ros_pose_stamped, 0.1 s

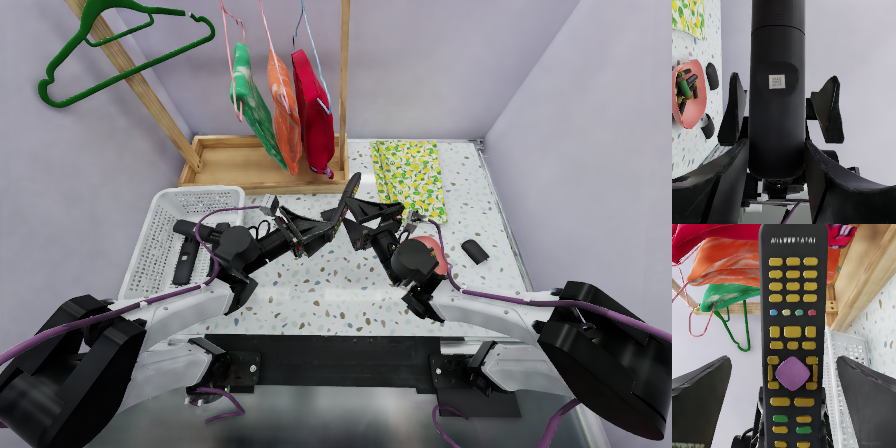R 327 -5 212, 91 41 -1, -2 1 -100, 85. L 280 48 206, 58 -81 -1, 4 1 100, 46. Camera 29 26 703, 47 0 -88, 1 -100 0
right_pose: {position: {x: 0.3270, y: -0.0050, z: 0.2124}, orientation: {x: -0.593, y: 0.393, z: -0.376, w: 0.594}}
right_gripper: {position: 0.0851}
left_pose: {position: {x: 0.2802, y: 0.0484, z: 0.2065}, orientation: {x: 0.673, y: 0.234, z: 0.201, w: 0.673}}
left_gripper: {position: 0.0465}

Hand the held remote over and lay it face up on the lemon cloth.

right_pose: {position: {x: 0.3380, y: -0.0046, z: 0.2068}, orientation: {x: -0.595, y: 0.394, z: -0.375, w: 0.592}}
right_gripper: {position: 0.0844}
left_pose: {position: {x: 0.2801, y: 0.0484, z: 0.2063}, orientation: {x: 0.673, y: 0.235, z: 0.200, w: 0.672}}
left_gripper: {position: 0.0000}
